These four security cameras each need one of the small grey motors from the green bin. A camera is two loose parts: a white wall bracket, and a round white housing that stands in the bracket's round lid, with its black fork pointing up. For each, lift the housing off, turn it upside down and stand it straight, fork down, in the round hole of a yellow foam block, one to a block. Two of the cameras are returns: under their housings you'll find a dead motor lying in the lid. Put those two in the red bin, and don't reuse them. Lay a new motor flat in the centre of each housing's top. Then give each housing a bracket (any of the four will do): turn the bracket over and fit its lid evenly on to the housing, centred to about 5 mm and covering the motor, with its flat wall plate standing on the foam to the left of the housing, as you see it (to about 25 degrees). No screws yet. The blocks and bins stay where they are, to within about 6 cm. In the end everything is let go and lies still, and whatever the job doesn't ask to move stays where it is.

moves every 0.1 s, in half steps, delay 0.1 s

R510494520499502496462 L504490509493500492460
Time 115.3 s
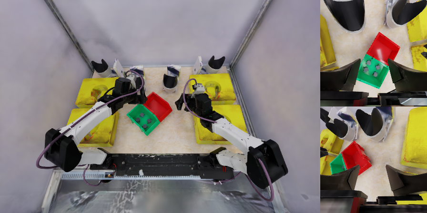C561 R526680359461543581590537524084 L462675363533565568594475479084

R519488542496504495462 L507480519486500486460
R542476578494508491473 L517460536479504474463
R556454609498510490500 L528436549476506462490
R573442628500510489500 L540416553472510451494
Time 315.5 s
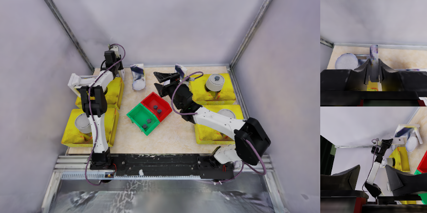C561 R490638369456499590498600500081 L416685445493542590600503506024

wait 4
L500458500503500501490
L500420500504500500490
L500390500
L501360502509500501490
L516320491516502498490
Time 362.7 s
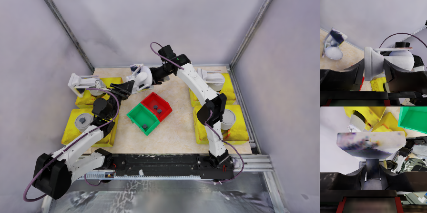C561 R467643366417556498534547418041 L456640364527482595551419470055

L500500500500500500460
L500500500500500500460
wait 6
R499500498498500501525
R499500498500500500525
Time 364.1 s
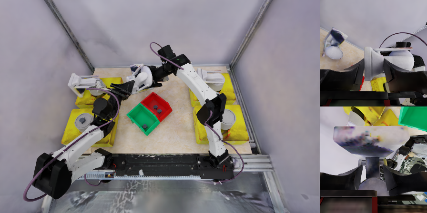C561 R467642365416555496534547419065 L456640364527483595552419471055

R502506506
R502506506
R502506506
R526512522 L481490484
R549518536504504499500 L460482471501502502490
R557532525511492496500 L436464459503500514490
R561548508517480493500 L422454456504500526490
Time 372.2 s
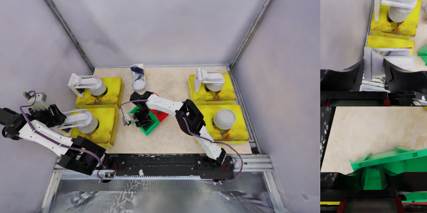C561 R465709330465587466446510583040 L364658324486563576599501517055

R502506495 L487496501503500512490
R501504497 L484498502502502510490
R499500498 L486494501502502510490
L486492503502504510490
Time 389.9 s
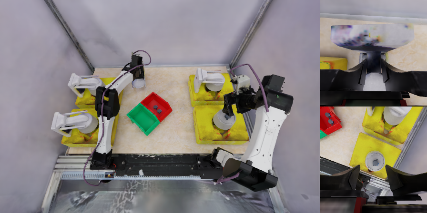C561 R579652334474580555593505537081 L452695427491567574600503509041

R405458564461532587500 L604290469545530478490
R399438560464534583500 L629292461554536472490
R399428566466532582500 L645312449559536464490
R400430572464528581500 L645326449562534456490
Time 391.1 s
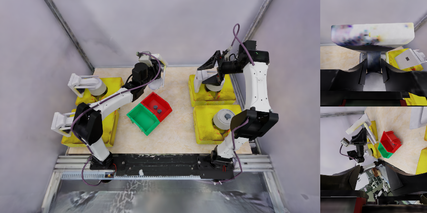C561 R543631368418546535540588475081 L491650397537512592590469468041

R435412547452492569500 L560316369564530423490
R440418539452488564500 L547318363560532424490
R444432520464488549500 L533336373552528432490
R446448504472488537500 L521352384547526440490
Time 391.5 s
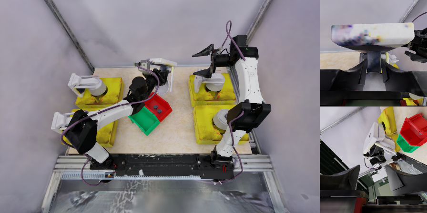C561 R534622375408528526513588455081 L500637380548483586575456450041

R455476501477492524500 L510380412539520452490
R463498504480496514500 L502408435532514461490
R478492500490498508500 L497428456523510471490
R490486496498498505500 L497440467518510476490
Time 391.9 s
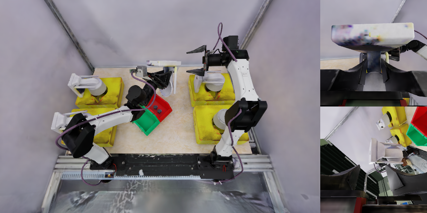C561 R527622378405521521505582443081 L503627371550465579564453439041

R494482491 L499444470515508479490
R496484489 L500448472514508481490
R496484489 L500452474512508482490
R496486489 L500456474513508484490
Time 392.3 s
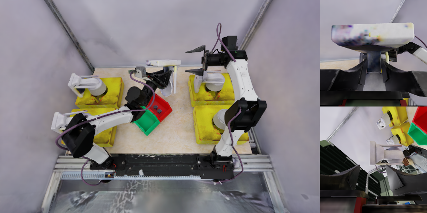C561 R526622378404521521504581441081 L503625370549462578563453438041

R496486489 L501458476511508485490
R496490491 L500466478510506487490
R497494493 L499474486508504493490
L499486492505504496490
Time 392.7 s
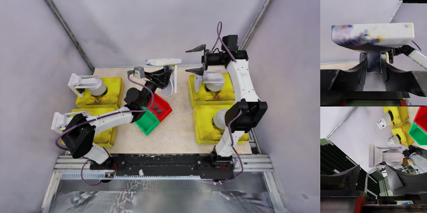C561 R526620377404520521505582443081 L503621368548456576558451435041

hold
L503506501
L502510506
L500510506
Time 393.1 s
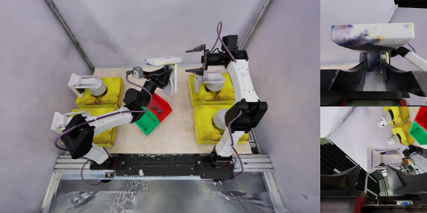C561 R526619377404519521504582443081 L503618366548453574556452432041

L500510506
R493506499497502503500 L500510506
R485510495496504506500 L502510506
R470506495496506506500 L501510504
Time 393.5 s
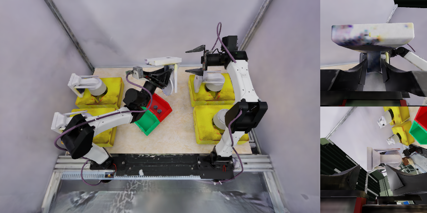C561 R525621377404519520504581441081 L503618366549453574556452432041

R458490497504506505500 L501508504
R452480504509506501500 L501508504
R455484511508508499500 L503508503
R467492520506510498500 L503506501
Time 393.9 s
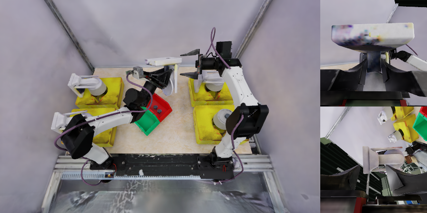C561 R518621373403516518502580440081 L503619366549454574556452433041

R475500523503512497500 L501504502
R481502523503512497500 L501504502
R482500520503512497500
R483500517503510497500
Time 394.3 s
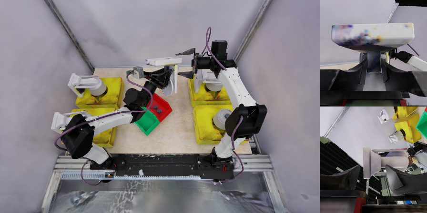C561 R513620373403515518501580440081 L503619366549454574556452433041

R487500516503510497500
R487500516503510497500
R486500514502510495500
R489500515502510495500
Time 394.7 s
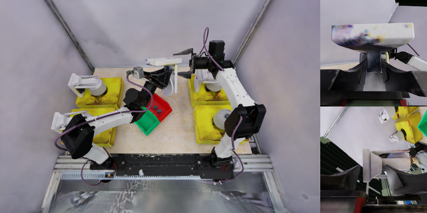C561 R511620373403515518501580440081 L503619366549454574556452433041

R493500514503510497500
R494498511503508497500
R494498511503508497500
R496498510503508497500
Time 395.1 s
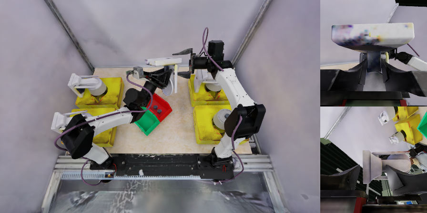C561 R510621374403516519501580440081 L503619366549454574556452433041

R495498509503506497500
R497496508504506499500
R498494505
R499494503
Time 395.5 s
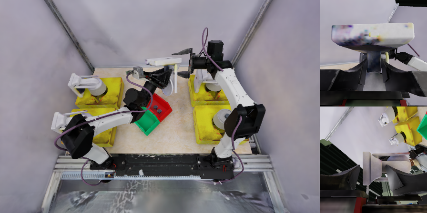C561 R509621375404517521501580440081 L503619366549454574556452433041

R500496500
hold
hold
hold
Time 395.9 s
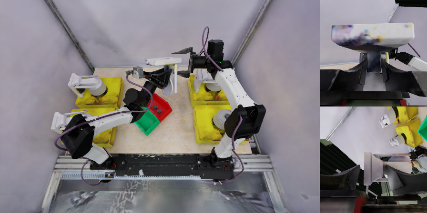C561 R509620376404517523500581441081 L503619366548454574556452433041

hold
R501502497500498500460
R501500497500498500460
R501500497500498500460
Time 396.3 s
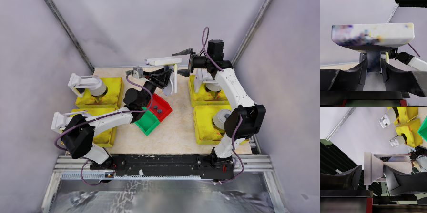C561 R509620376404517523500581441063 L503619367548453574556452433041

R502498499500498500460 L501504502
R502500499500498500460 L501504502
R502500499500498500460 L503504501
L503504501
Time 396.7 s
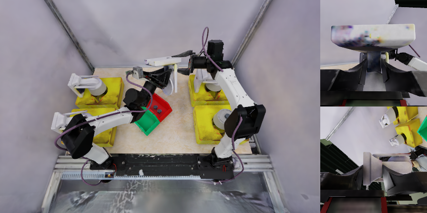C561 R509620375404517523500581441055 L503619367548453574556451433040

L503504501
L503504501
L503504501
L502504499
L502502499
L502502499499500503524
L502502499499500503524
L501502502499498503523
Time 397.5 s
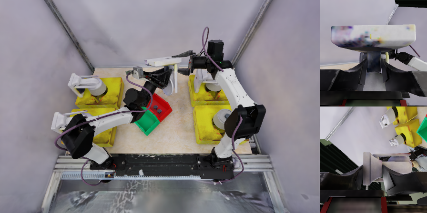C561 R509621375404517522501581441055 L503619366549454574556451433051

R500496504 L496496501
R500496504 L493496505
R500496504 L493496505
R500496504 L493496505
R500496504 L494496502
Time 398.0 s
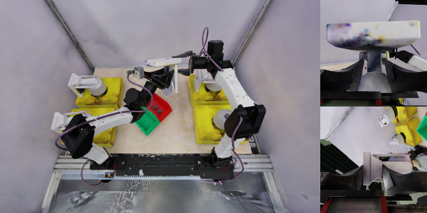C561 R509621375404517522501581441055 L504620366551455573556452432063

R500496504 L494494502
R524504518 L475496497498496501500
R548512533498500501490 L458498491497498503500
R550514519506510487490 L426510471499494513500
